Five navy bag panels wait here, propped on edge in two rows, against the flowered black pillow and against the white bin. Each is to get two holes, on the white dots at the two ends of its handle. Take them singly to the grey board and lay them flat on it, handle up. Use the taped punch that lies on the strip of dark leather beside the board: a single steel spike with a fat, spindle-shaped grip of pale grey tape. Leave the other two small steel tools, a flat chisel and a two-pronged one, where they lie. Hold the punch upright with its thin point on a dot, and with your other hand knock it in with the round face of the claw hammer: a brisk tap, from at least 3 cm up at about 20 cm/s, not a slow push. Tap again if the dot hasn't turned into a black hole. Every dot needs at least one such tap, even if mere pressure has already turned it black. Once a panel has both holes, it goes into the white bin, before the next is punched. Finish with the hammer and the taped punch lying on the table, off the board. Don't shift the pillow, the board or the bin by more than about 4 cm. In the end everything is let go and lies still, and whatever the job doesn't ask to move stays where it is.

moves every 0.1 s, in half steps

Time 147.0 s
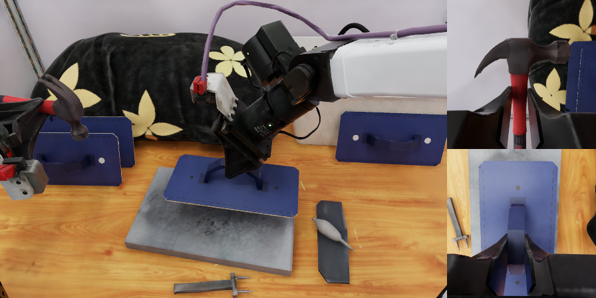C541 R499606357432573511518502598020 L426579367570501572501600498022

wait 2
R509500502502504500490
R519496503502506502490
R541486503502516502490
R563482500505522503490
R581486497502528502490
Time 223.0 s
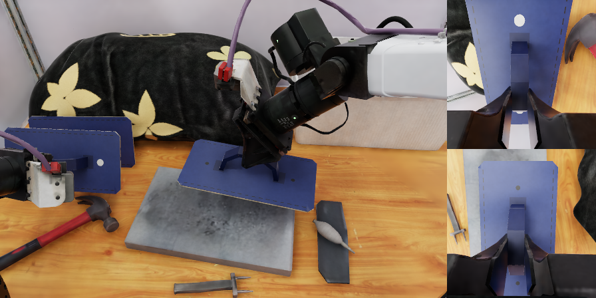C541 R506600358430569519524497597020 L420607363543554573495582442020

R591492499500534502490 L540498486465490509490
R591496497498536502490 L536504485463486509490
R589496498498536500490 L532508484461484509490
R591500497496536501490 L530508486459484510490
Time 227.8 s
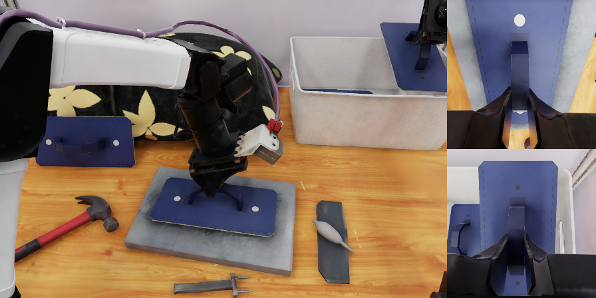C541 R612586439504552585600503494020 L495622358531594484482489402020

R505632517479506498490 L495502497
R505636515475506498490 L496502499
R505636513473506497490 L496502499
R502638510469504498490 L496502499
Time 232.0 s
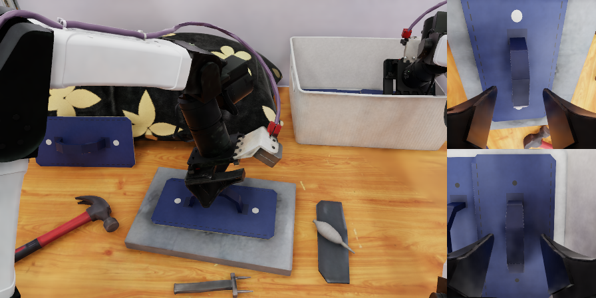C541 R612628439506576565600501490065 L494622357529594484482489402065

R496408468 L505468503
R495384464 L504464501
R495374462 L500460500501498496500
R494380458 L496458501501496496500
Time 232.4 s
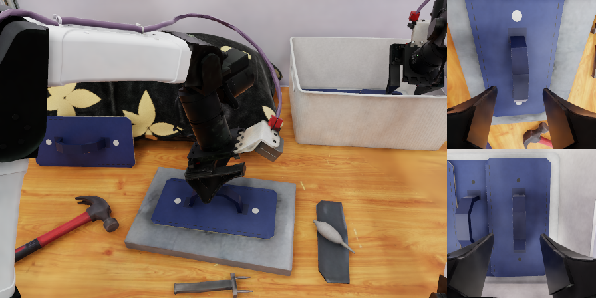C541 R611614435506574566600501491065 L494619357528595483482488402065

R493392452 L492452501501494496500
R485406444496498501500 L486448501504490491500
R478412437494496499500 L480442502506488489500
R480428449496496499500 L480448502506488489500
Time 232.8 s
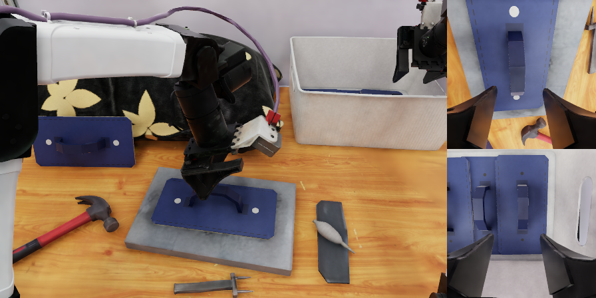C541 R609602429505575566600501491065 L492615357529594485483489402065

R467438443493492497500 L467462498506482489500
R458452437491492496500 L456482494502478491500
R446464427485490497500 L448492491502476491500
R437460424487488494500 L451488501508474486500
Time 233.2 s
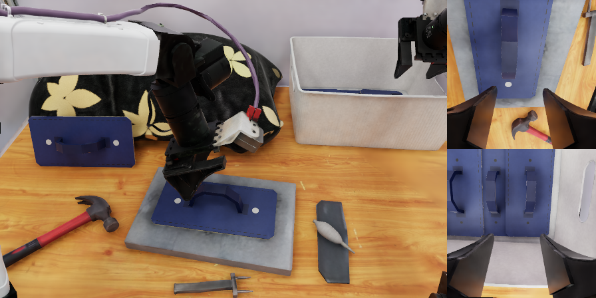C541 R604596422503577563600500494065 L485614355530594486489488401065

R439452426489488494500 L456486506511474484500
R445452423489490494500 L459486508511474482500
R449462422486488492500 L461486509511474482500
R448476420482488491500 L461490509511472482500
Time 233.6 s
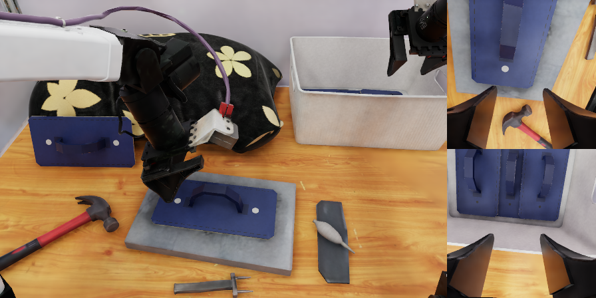C541 R593588411500580560600499502065 L476615355535594493502492400065

R448498416478484490500 L460490505509474482500
R445512415476482490500 L460490505509474482500
R447522412473480489500 L462490505509474482500
R449522414473480489500 L462492505509474484500
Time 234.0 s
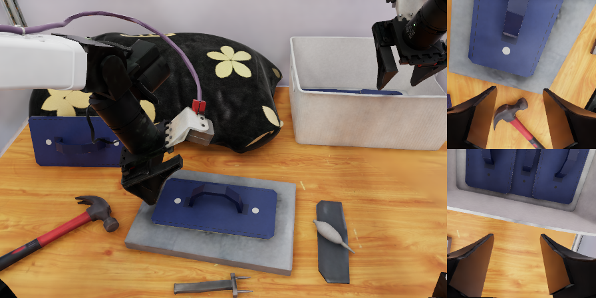C541 R584590400497586551599496512065 L467615355539592500514495401065

R450520416475478486500 L462492503509476484500
R450522416475478486500 L460492505509476484500
R452522415475478486500 L460494505511476482500
R452522415473478487500 L460494505511476482500
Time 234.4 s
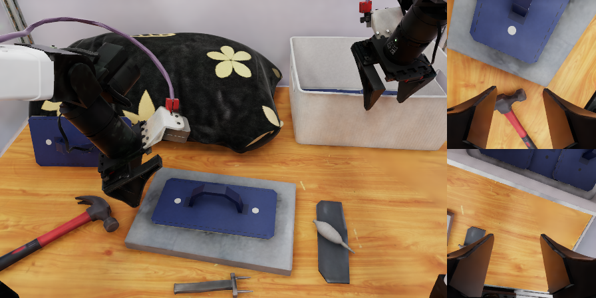C541 R574594389495591540597494525065 L459615354541591507525496403065

R454522415473480487500 L460496503509476482500
R454522415473480487500 L462494505509476484500
R455524413473480487500 L460496505509476484500
R455522413473480487500 L460496503509476484500
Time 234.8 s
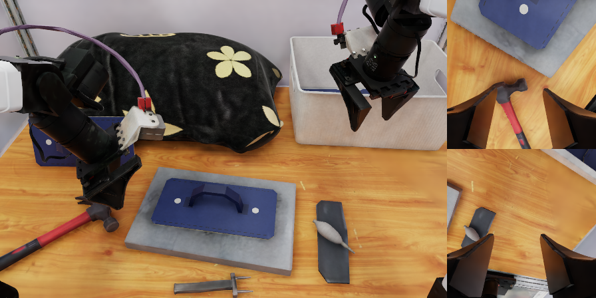C541 R565598378495596529593493537065 L451616354543589515537498407065

R455522413473480487500 L460496503511476484500
R457522412473480487500 L460496505511478484500
R457522410473480487500 L462498505511480484500
R459522410471482487500 L460500505510480486500
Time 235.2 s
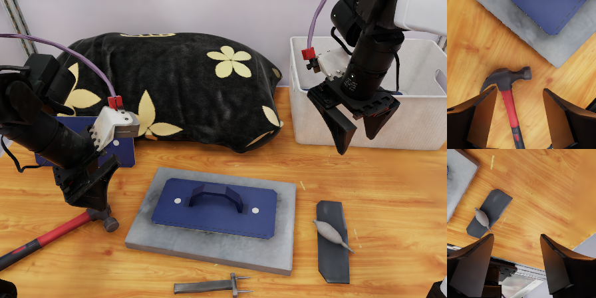C541 R555601367497598518586494550065 L443616353545587523549498413065

R461524412473482487500 L462506505510484486500
R463526413473484487500 L462508505512486488500
R474538417473486487500 L464514505512490488500
R482548424475488486500 L464516505512492490500
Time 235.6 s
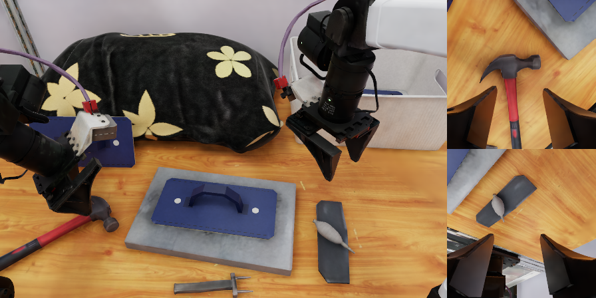C541 R548607356499600506579497561065 L435619352545585528557497418065

R494560434477492486500 L469518506512494490500
R498560447482494489500 L475516509513496492500
R500550467488496492500 L483512509513498492500
R500544478493496493500 L490506510513500492500
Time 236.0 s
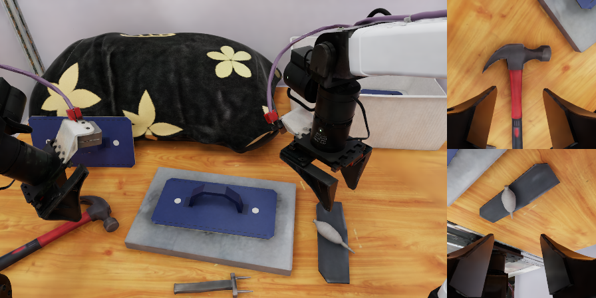C541 R547615348503600497576500565065 L430622352545584531561497421065

R499540482493496493500 L494504509511500494500
R500540480493496493500 L496504509511502494500
R501536482493496493500 L499504508509502494500
R503532483491498494500 L499502506509500494500
